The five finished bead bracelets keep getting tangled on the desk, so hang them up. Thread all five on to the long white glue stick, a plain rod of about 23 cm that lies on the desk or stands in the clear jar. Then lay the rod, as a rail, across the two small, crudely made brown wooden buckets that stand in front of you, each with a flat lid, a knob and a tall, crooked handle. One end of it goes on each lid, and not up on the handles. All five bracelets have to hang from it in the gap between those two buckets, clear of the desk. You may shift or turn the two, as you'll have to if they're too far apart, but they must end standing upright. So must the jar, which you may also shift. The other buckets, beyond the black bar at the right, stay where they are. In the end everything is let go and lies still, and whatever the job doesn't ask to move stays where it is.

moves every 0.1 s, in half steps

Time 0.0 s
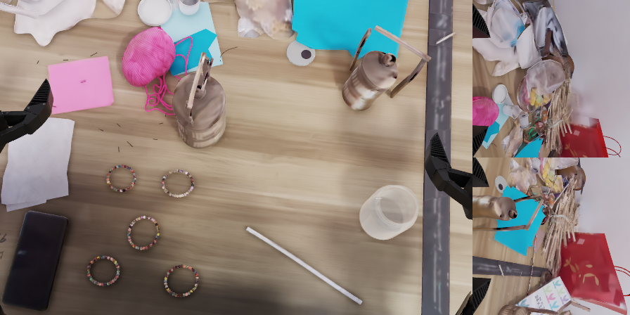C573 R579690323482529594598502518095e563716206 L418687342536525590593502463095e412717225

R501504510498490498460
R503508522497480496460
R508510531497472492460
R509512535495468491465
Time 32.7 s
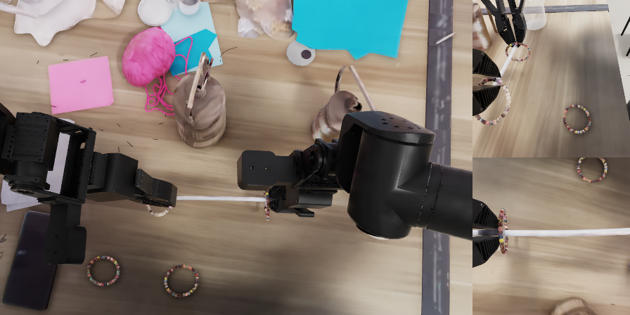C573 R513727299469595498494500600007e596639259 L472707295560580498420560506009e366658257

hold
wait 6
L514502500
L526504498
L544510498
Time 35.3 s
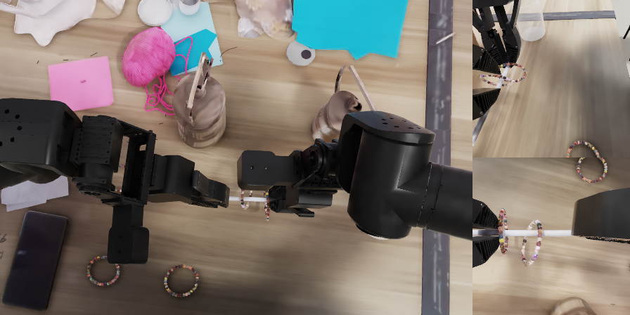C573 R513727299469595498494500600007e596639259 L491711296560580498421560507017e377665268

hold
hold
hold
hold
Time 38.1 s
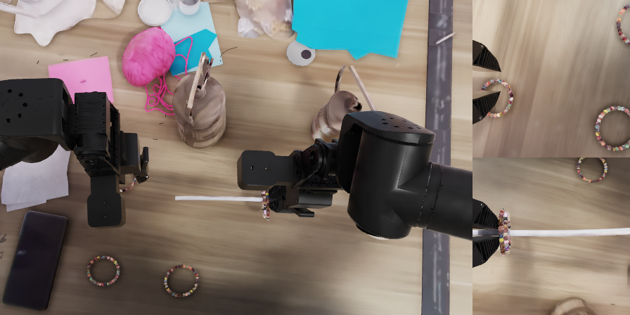C573 R513727299469595498494500600007e596639259 L450737311503600501400503491024e378666269

L496514503
L498516500499498504500
L498516502
L498516502
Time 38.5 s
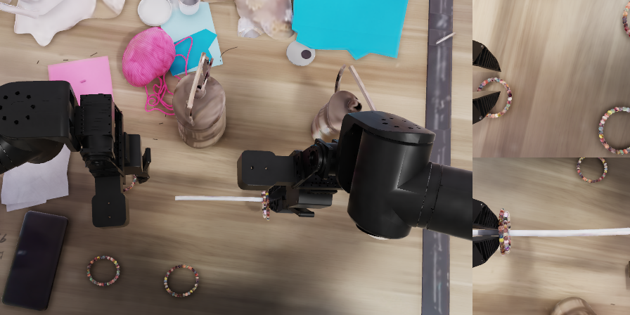C573 R513727299469595498494500600007e596639259 L450740312501600501400501490024e379667269

L496512501
L500506498
hold
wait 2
L499508504500500502500
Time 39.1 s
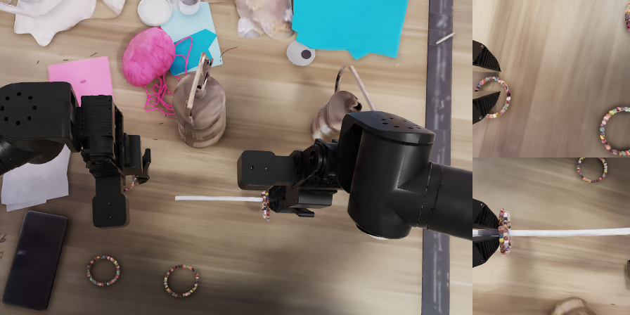C573 R513727299469595498494500600007e596639259 L449741312501600500400501490024e379668269

L499512506
L500510502498500502492
L500508500498500500492
L500506500500500500489
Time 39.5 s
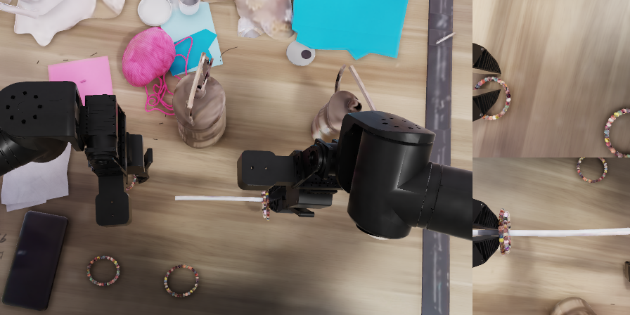C573 R513727299469595498494500600007e596639259 L449743313500600500400500490018e380669270

L498504500500500500492
L498502500500500500484
L498502498500500500487
L498502498500500500492
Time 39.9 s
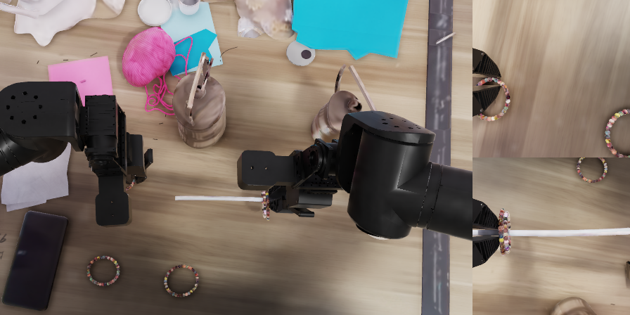C573 R513727299469595498494500600007e596639259 L449743313500600500400500491010e380668270

L498502498500500500492
L498502498500500500492
L499484496499500494492
L501466496499500490492
L514438484499498478492
L526420470501500467492
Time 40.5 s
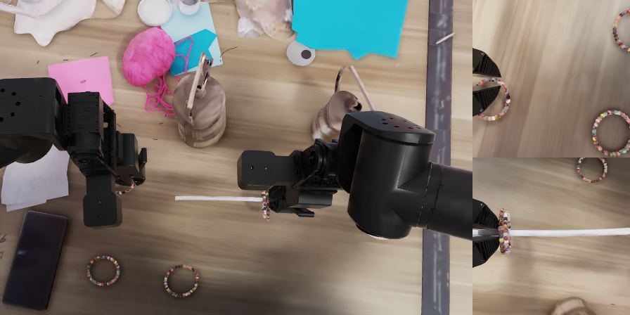C573 R513727299469595498494500600007e596639259 L451735310512599499401512490010e376666266

L531418461501500464492
L536422453499500464492
L540426454499500464492
L545426459501500464492
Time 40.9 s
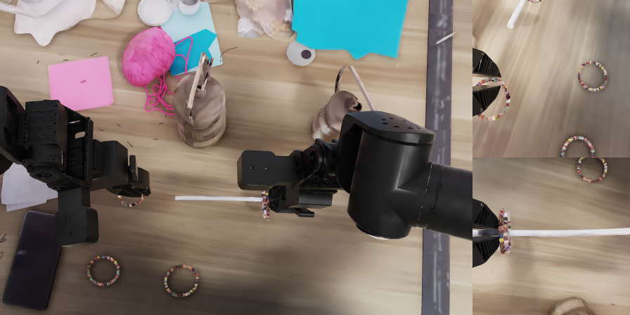C573 R513727299469595498494500600007e596639259 L460720301539592499408538489010e367660258

L554432468501500465492
L559436476499502466492
L550452483498502472492
L537468493499500480492
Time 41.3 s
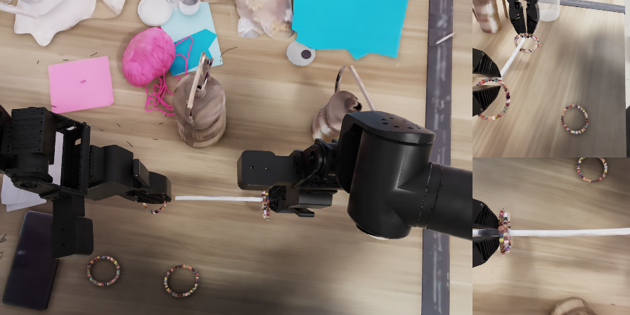C573 R513727299469595498494500600007e596639259 L470709297557582498418556490010e365658255

L522482495501500490492
L508492497
L502496500
hold
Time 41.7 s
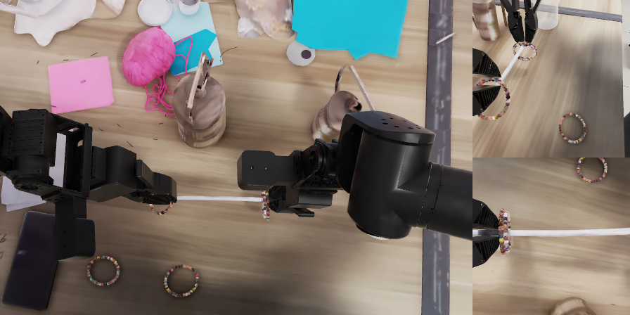C573 R513727299469595498494500600007e596639259 L472707296560580498420560490010e365659256

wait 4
L520504501
L540510500
L550514499
L548516497
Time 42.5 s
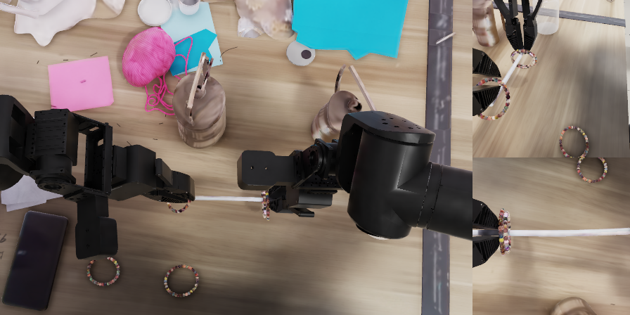C573 R513727299469595498494500600007e596639259 L480709297561579499421560490010e369662260

L542514498
L532512500
L518510499
L514508500
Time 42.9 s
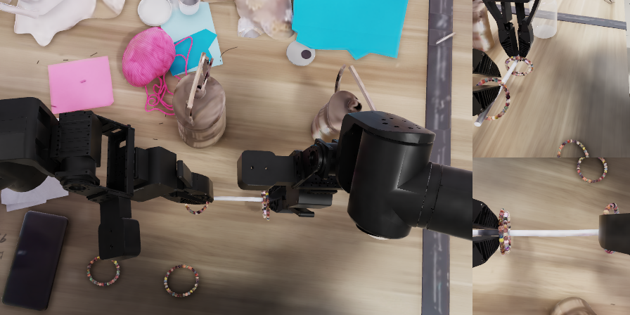C573 R513727299469595498494500600007e596639259 L486710297561579498421560490010e373665264

L514508502
L514508500
L512508502
L512508500
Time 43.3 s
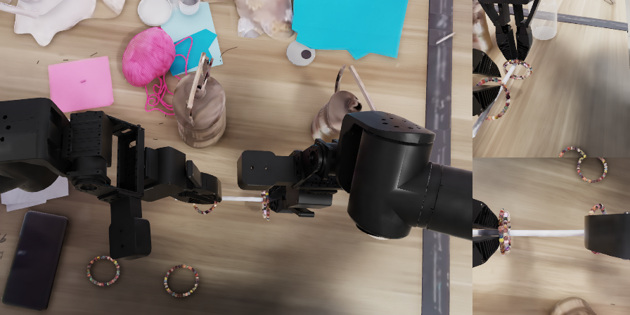C573 R513727299469595498494500600007e596639259 L489711297561579498421560490010e375666266

L512508500
L508506501
L504506499498500502514
L502506500498500502509
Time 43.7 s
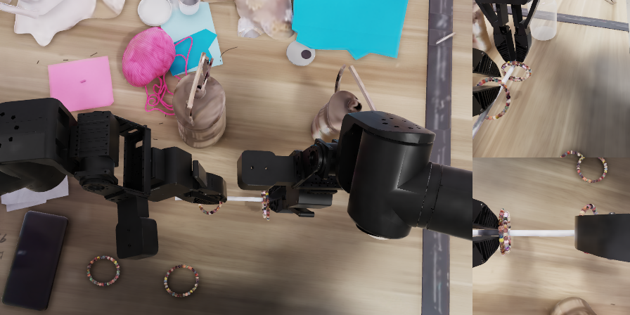C573 R513727299469595498494500600007e596639259 L491712297560580498421560490013e376667267

L502504500500500502507
hold
hold
hold
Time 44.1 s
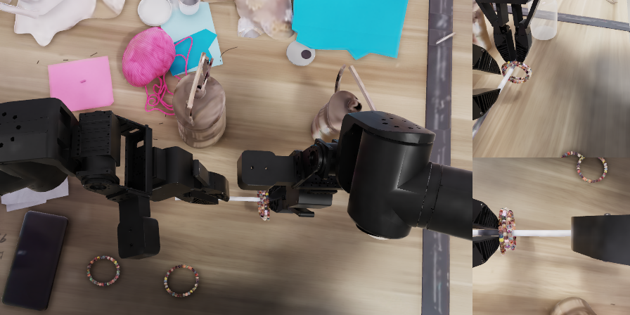C573 R513727299469595498494500600007e596639259 L491712298560580498420560489017e376667267

hold
L486492486501500504507
L472484474501500508507
L464496457501500518506
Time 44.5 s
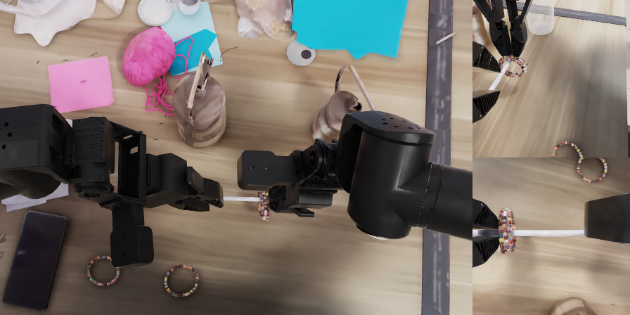C573 R513727299469595498494500600007e596639259 L488711295557582498419557490022e375666265

L464512444502500526500
L475514449501502522500
L484528456501502522500
L488546455500500528500
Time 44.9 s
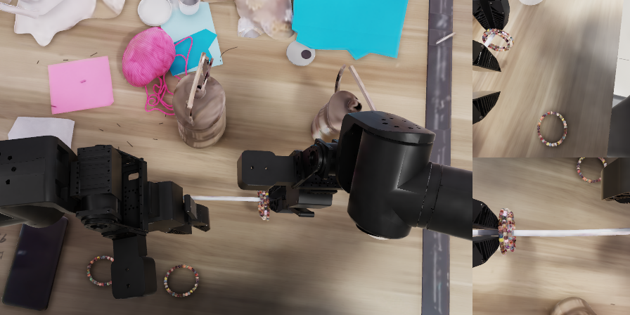C573 R513727299469595498494500600007e596639259 L482716285539592500408539490024e375666265

L495542452499502524500
L498544454499502522500
L496554454500500526500
L498550454499502524500
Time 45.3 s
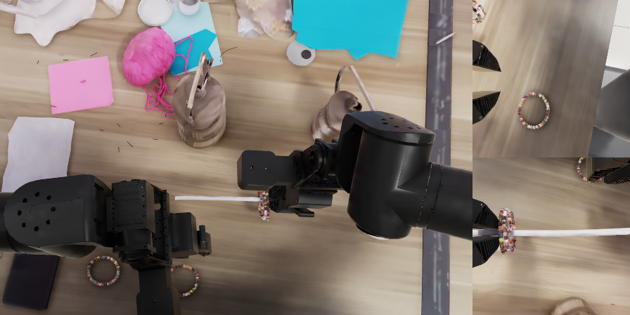C573 R513727299469595498494500600007e596639259 L481726277521598500403521490024e382671270

L498546458499502522500
L495544466499500520500
L498540468498500516500
L497534476498500512500
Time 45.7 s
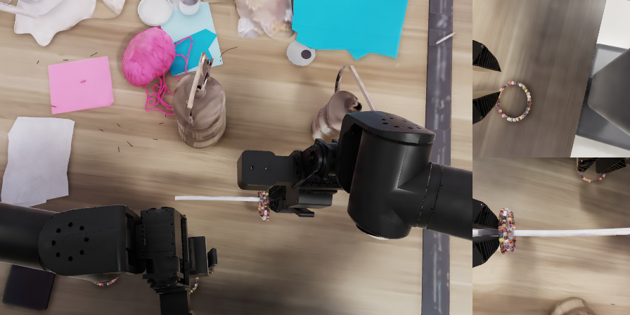C573 R513727299469595498494500600007e596639259 L480734270508600501401508490024e389676273

L497528480497500510500
L496524488499500508500e517488520
L499520492e513478520
L498514500501500506500
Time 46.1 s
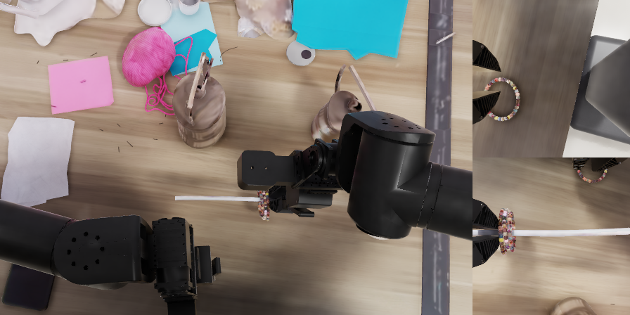C573 R513727299469595498494500600007e596639259 L480738268503600500401503490024e392675276

L497516496
L500516498501500504500
L497516496e512486514
L499512496501500504500e510480517
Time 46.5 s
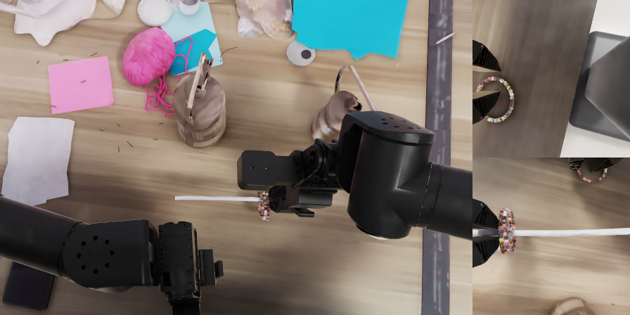C573 R513727299469595498494500600007e596639259 L480741267501600500401501490024e393675277

L498504500
hold
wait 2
L496506503
L495512505
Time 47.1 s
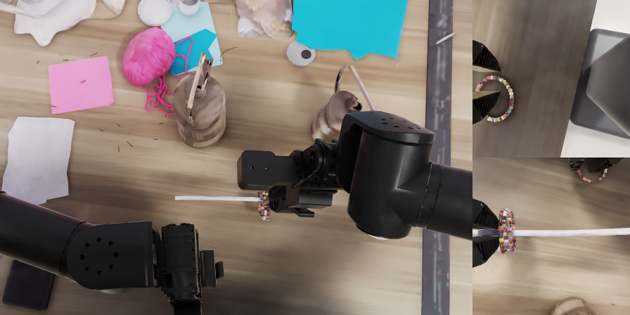C573 R513727299469595498494500600007e596639259 L479742268500600501400500490024e394673278

L496512503498500500491
L500510500498500500491e501486508
L500506498500500500489e503484510
L500504500502500500493
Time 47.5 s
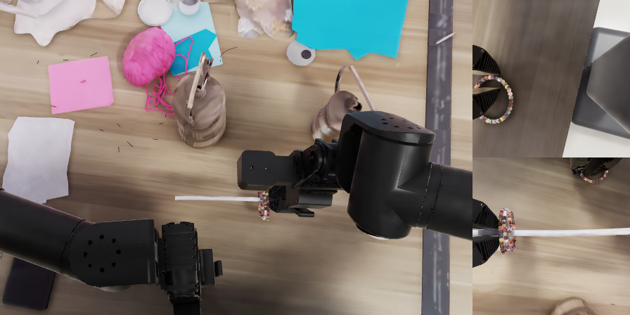C573 R513727299469595498494500600007e596639259 L479743268500600500401500490014e394672279

L502502498500500498485
L502502498498500500487
L500502498498500500492
L500502498500500500492
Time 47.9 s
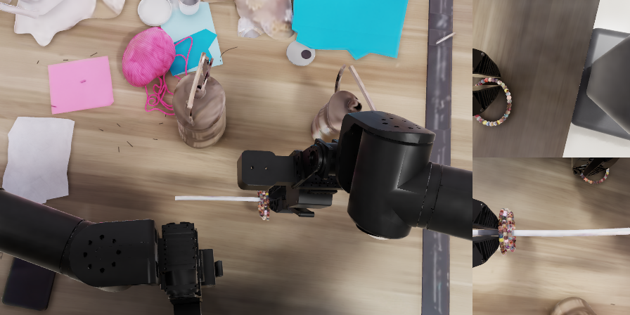C573 R513727299469595498494500600007e596639259 L479743268500600500401500490009e394671279

L500502498500500500492
L500482498499500494492
L500462500499500490492
L499426518500500486492
L497404533502500484492
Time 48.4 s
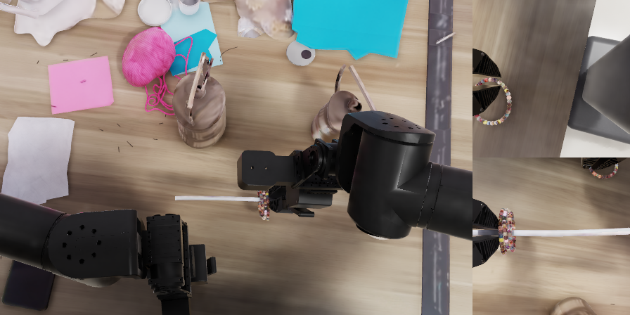C573 R513727299469595498494500600007e596639259 L478734269507600498401506490009e388667277

L493390548504500483492
L493388549504500485492
L491396562505500477492
L487406568504500469492
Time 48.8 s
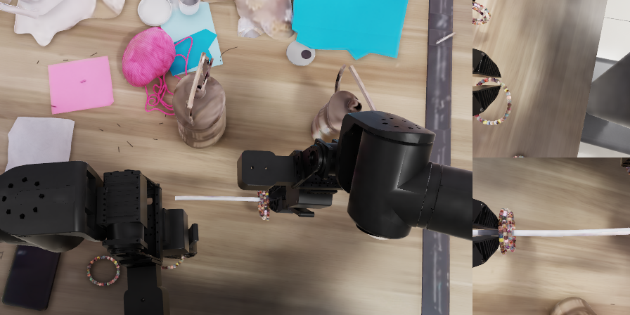C573 R513727299469595498494500600007e596639259 L476713278521598498403521491009e378657272

L484436571501496467492
L488464560502496469492
L487484540499498478492
L490494532499498480492
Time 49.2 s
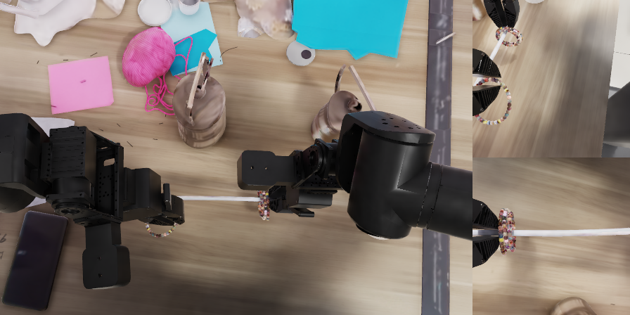C573 R513727299469595498494500600007e596639259 L474706288540591498409540490009e369653263

L492498529499498478492
L490502528499498482492
L491502523500498486492
L496500513501500492492
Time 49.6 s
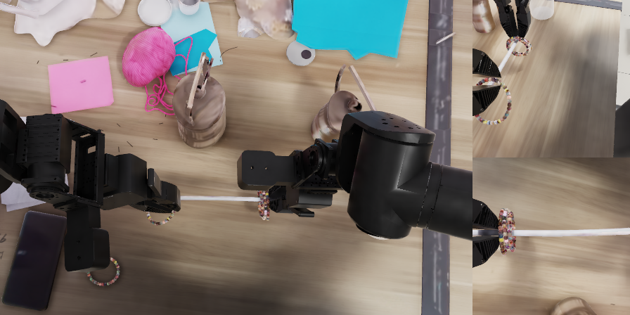C573 R513727299469595498494500600007e596639259 L473706293551586498415551489009e366653258

L496502513501500494492
L498502514501500490492
L494504517501498490492
L494504515501498490492
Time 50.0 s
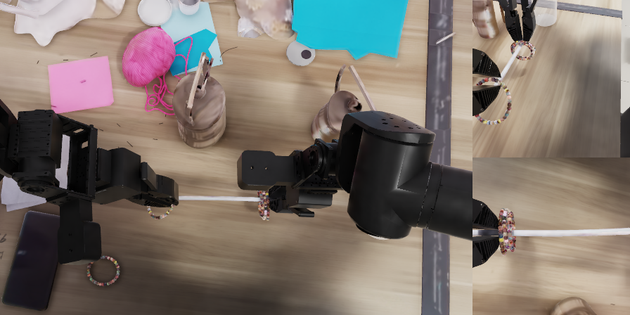C573 R513727299469595498494500600007e596639259 L473706295557582498418557490009e365654257

L496504513501500490492
L495504509
L497502505
hold
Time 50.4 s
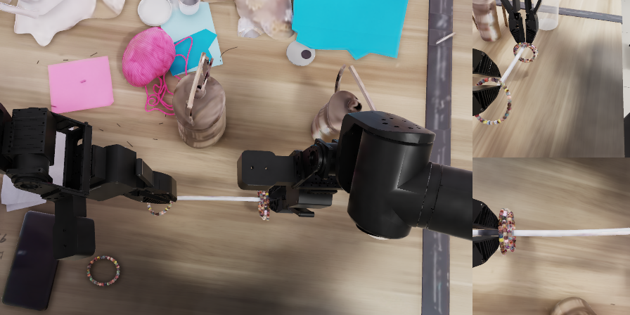C573 R513727299469595498494500600007e596639259 L472707296560580498420560490009e365654256

hold
L512502502
L527504502
L546510500
L552514499
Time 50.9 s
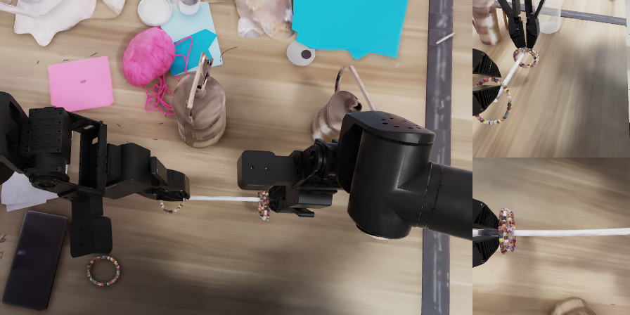C573 R513727299469595498494500600007e596639259 L477708298560580499421560489009e367655259

L536510495
L530508498
L530510500
L530510498
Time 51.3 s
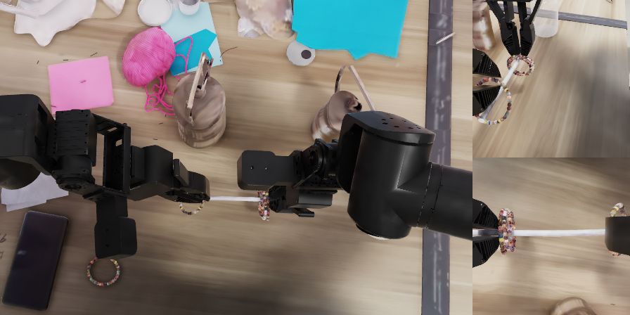C573 R513727299469595498494500600007e596639259 L485710297560580498421560490009e371658265

L522508501
L516506502
L514506500
L514506500
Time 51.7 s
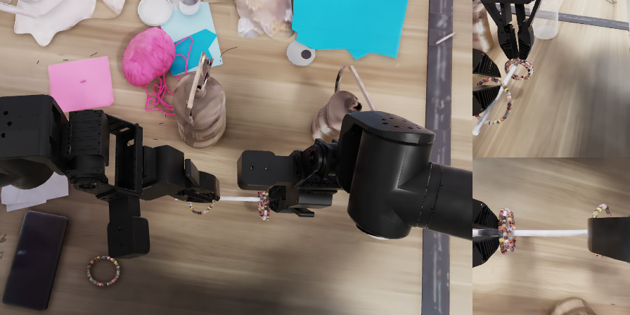C573 R513727299469595498494500600007e596639259 L489711298560580498421560490009e374659267

L514506500
L514506500
L512504500
L508504499498500500514
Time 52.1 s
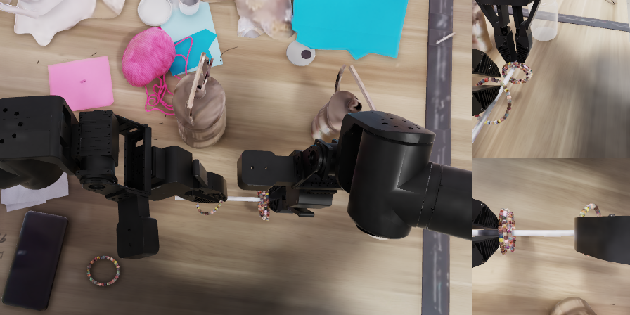C573 R513727299469595498494500600007e596639259 L491711298560580498421560490010e375660269

L504504499498500500509
L502502498500500500507
hold
hold
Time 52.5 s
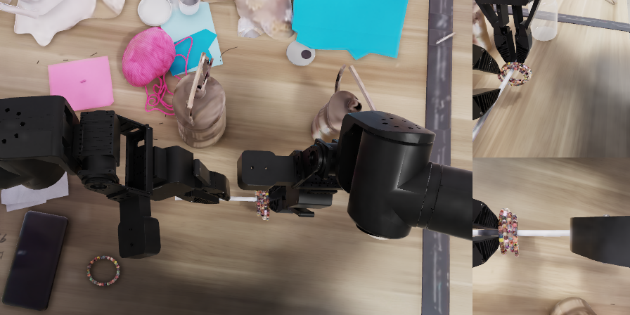C573 R513727299469595498494500600007e596639259 L492712298560580498421560490017e376660269

hold
hold
L486490498501500506507
L471480498499500510507
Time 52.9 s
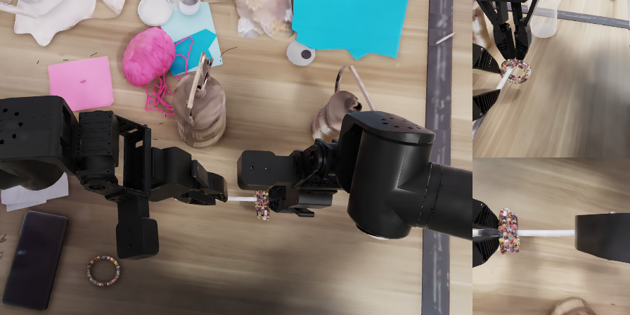C573 R513727299469595498494500600007e596639259 L490711297558581498419558489020e375660268

L460468485500500514506
L449464471503500518500
L460470471504502516500
L468492462502502516500
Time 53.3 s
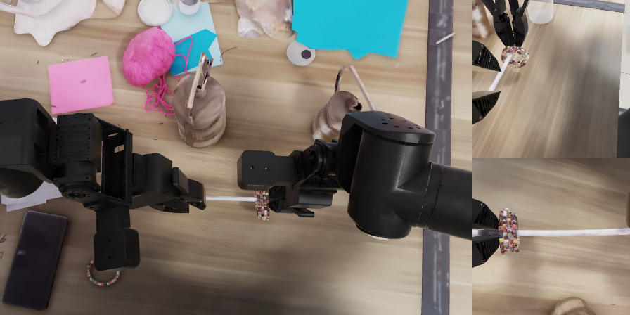C573 R513727299469595498494500600007e596639259 L481706292548588498413547490024e371655265

L468512448501500518500
L468518442501500518500
L461528455501502520500
L453538464501502520500
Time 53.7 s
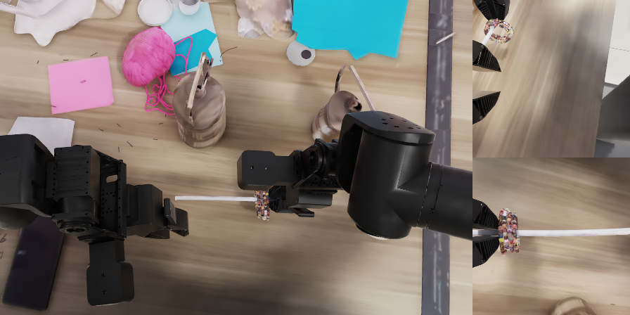C573 R513727299469595498494500600007e596639259 L473711283535594499407535490024e368654262

L451542469501500518500
L451546470501500518500
L450548475501500518500
L450546477498500516500
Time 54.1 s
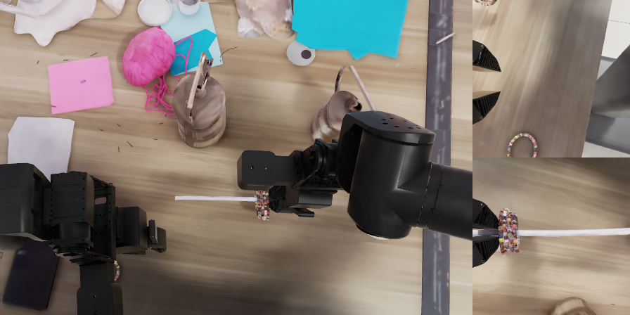C573 R513727299469595498494500600007e596639259 L463720278523597500403523490024e366655257

L448546477498500516500
L446548477501500518500e488516475
L448548477499500518500e491516477
L458544478498500514500
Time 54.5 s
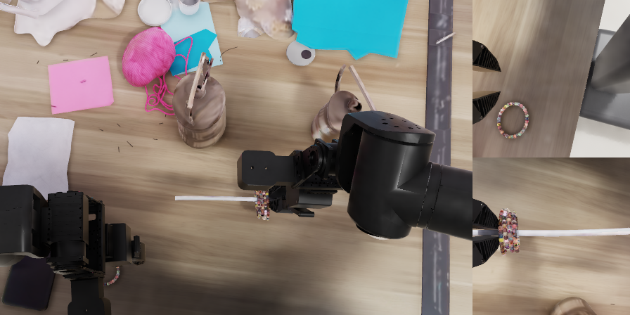C573 R513727299469595498494500600007e596639259 L452730274511599500401511490024e364657253

L468538484500500512500
L474532486499502510500
L478526489499502508500
L481520493499500506500
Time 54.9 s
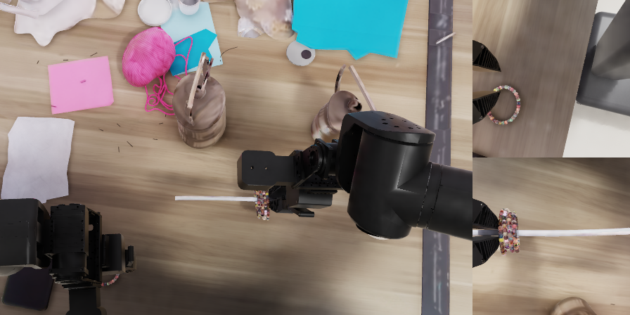C573 R513727299469595498494500600007e596639259 L448735272505600500401505491024e363659251

L487512496
L492512499501500504500
L494514501
L496516499499500504500
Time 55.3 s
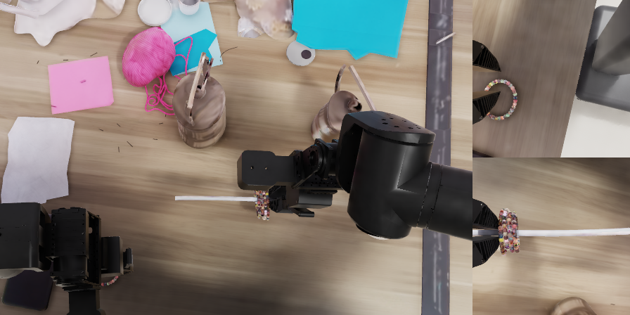C573 R513727299469595498494500600007e596639259 L446738271502600500400502490024e363659251

L496516499
L496516499501500504500
L496512499
L500506498
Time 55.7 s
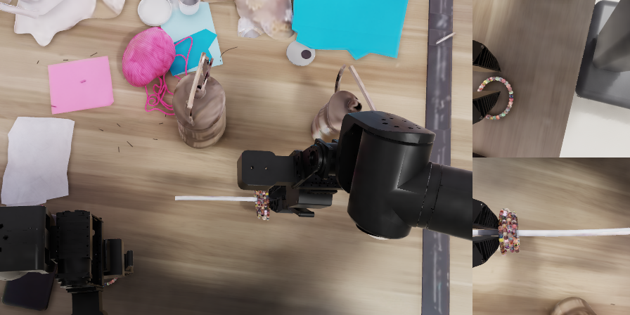C573 R513727299469595498494500600007e596639259 L445741271500600500400500490024e364661251

hold
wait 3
L498506502
L496512503
L498510502498500500491
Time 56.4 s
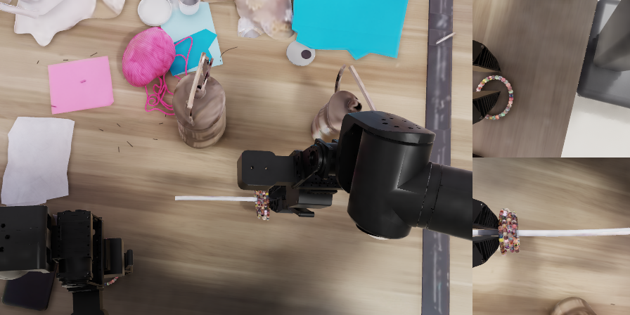C573 R513727299469595498494500600007e596639259 L445742271500600500400500490023e364661252

L500508500498500500491
L502506500500500500489
L502504500500500500493
L502502500500500498485
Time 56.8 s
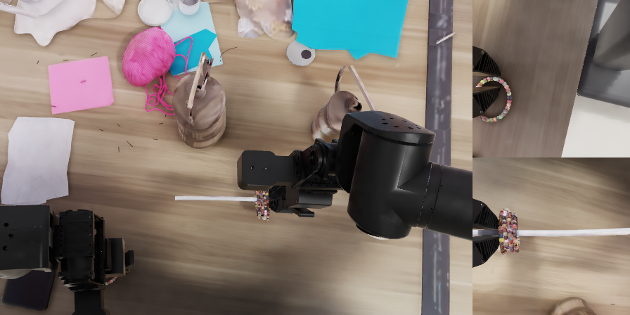C573 R513727299469595498494500600007e596639259 L445743271499600500400499490013e364661252

L502500500500500498487
L498500500500500500491
L498500500500500500491
L498500500500500500492
L500482502499500494492
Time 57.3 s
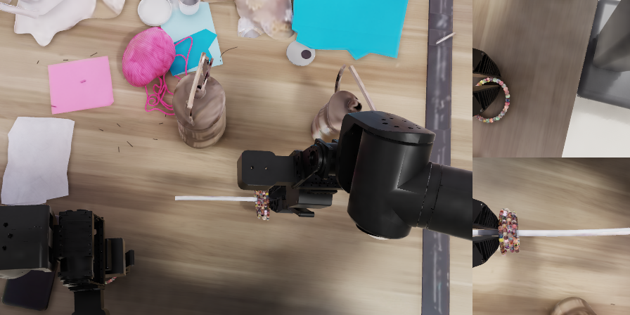C573 R513727299469595498494500600007e596639259 L445743271501600500400501490010e364661251

L503462504498500488492
L520438529501500478492
L535424550501500467492
L540418569503498463492
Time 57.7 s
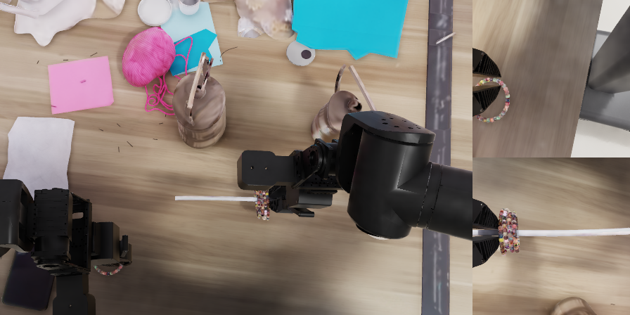C573 R513727299469595498494500600007e596639259 L450731276519598497402519491010e361655249

L543420577503498463492
L551424574503498463492
L556426569501498464492
L563430560501498465492
